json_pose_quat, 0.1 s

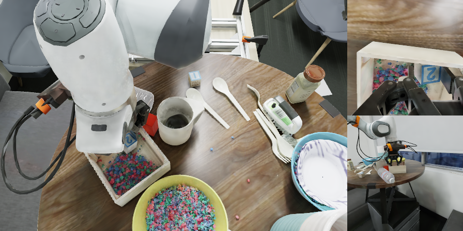R 543 -160 41, 1 -2 -100, -73 68 -2, 42. Camera 727 -50 535, -45 -1 -89, -2 100 0
{"arm": {"position": [0.543, -0.160, 0.041], "rotation": [0.003, -0.398, 0.918, -0.011], "gripper": 0.042}}

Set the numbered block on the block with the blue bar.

{"arm": {"position": [0.543, -0.160, 0.037], "gripper": 0.043}}
